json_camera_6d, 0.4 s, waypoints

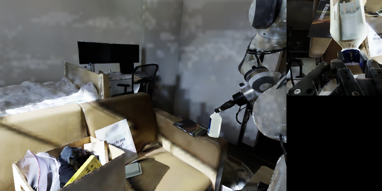R 459 91 934, -63 52 57, -60 13 -79, 30. Camera 445, 2 -96 -28
{"arm": {"position": [0.459, 0.091, 0.934], "rotation": [0.482, 0.845, -0.234, -0.605, 0.127, -0.786], "gripper": 0.030}}

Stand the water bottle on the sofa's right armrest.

{"arm": {"position": [0.460, 0.097, 0.938], "rotation": [0.489, 0.841, -0.234, -0.600, 0.130, -0.789], "gripper": 0.000}}
